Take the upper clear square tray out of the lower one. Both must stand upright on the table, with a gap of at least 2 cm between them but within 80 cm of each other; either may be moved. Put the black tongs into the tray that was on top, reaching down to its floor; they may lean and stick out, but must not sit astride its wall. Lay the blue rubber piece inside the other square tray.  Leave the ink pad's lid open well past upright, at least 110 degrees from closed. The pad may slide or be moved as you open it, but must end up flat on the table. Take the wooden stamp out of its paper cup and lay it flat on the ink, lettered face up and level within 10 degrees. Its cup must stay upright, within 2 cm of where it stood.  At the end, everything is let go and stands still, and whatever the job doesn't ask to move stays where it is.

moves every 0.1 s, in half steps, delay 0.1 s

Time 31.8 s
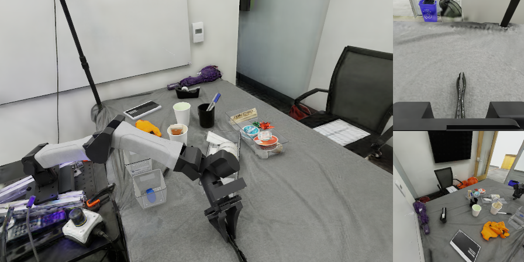C533 R518643331537552423411498455020

R466322535497472508490
R437350559498454529490
R419376584498440543490
R401408606497424555490
R397428615498414559490
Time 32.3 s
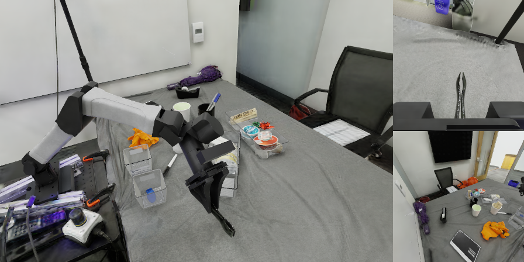C533 R504619340542560432424482437020

R391438618498406561490
R390440614498404561490
R390440612500402557490
R392440612501402552490
R390442612503400548490
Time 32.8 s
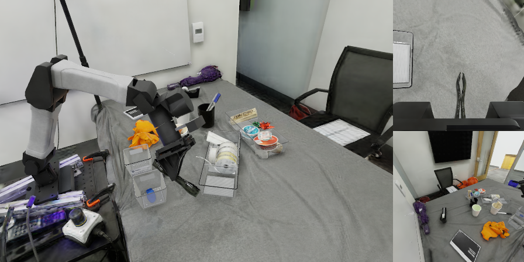C533 R477612362539582459484462409020

R390446612504400546490
R390448612508400543490
R392450610510402543490
R395454605513406539490
R399460603517412534490
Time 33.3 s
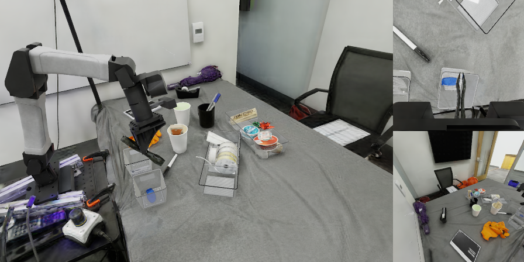C533 R450605384520596483554475420020

R411468591518422528490
R420472582518430526490
R445498558513448520490
R467520541509464519490
R485518522504480512490
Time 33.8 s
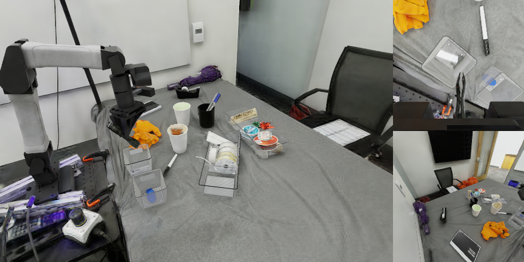C533 R432602400501600496587497451020

R496506513503488506490
R501502506500492502490
R501502504
hold
hold
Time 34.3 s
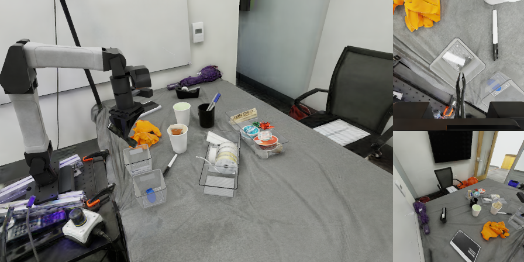C533 R431604401498600497590501456020

hold
hold
hold
hold
hold
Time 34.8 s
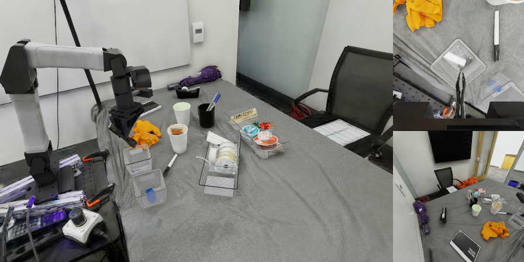C533 R431604402498600497590501457020

hold
R502502500501504490490
R502508500501506480490
R502528498497510476490
R499536494494514473490
R499554492489514481490
R494570489487514492490
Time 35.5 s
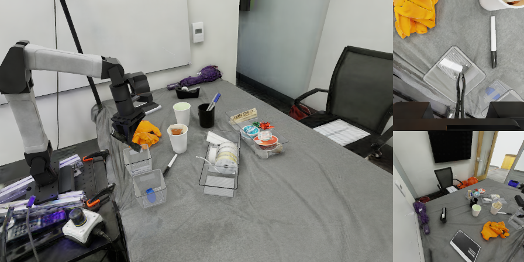C533 R432613403507600497589493456020

R497564490489510495490
R499560494492508497490
R499552494494506499490
R501546496496506499490
R501528494496506499490
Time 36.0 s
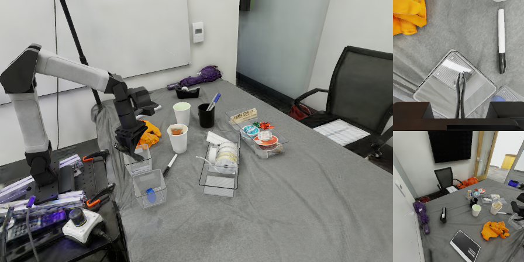C533 R431626404508599494588490454020

R499512494496506499490
R501502494495506497537
R503500495497504496537
R503500495497504496533
R503500494497504496510
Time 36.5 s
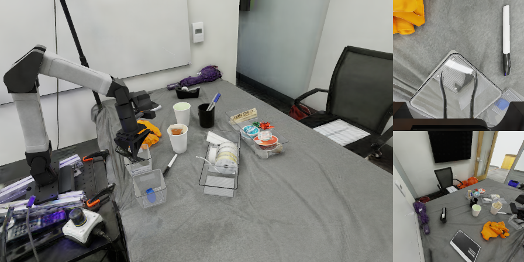C533 R431629404507599493588490453053

R503500495
R501500496
hold
hold
hold
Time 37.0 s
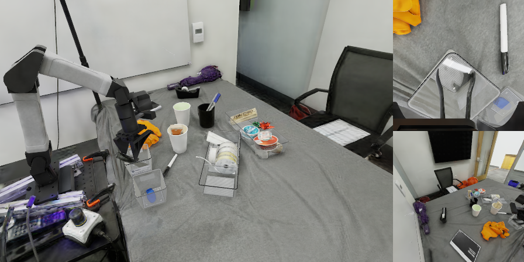C533 R431629403509599492587489452056

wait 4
R495478497513504494500
R493456491526510486500
R489454491533512487500
R492460497537510487500
R489494506524504501460
